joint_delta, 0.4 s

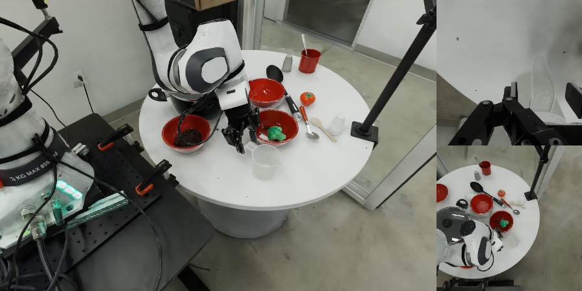R joints 18 39 -34 -141 -9 179 90, 430 -209 79, 0 -35 -94, 100 0 0, 58. Camera 61 -467 594, 45 47 -75, 69 -72 -4

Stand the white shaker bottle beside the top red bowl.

R498432475505468454443501
